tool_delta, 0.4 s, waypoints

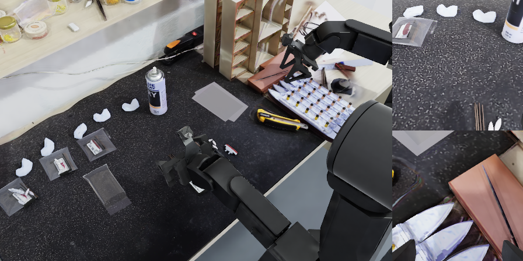R 279 837 970, -61 79 -5, -7 1 100, 64. L -57 825 643, -62 40 67, 73 0 68, 99. Camera 920, 0 75 66, 100 0 0

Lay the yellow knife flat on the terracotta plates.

R503365496470498537501
